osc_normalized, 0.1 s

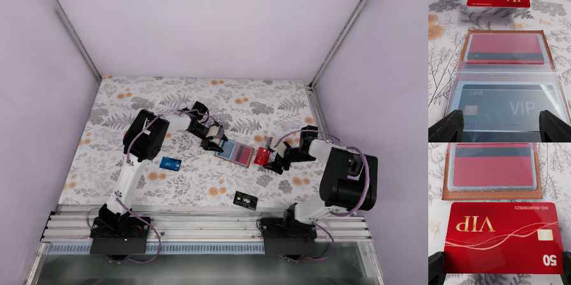R 277 -262 43, 26 58 -77, 92 -38 2, 84. L 348 -72 22, -31 -85 -43, -94 35 0, 59. Camera -110 4 850, 49 -4 -87, 0 -100 4

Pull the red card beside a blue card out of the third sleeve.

[-0.016, -0.033, -0.009, 0.007, 0.001, 0.001, -0.71, 0.000, 0.000, -0.002, 0.000, 0.000, 0.000, -0.24]
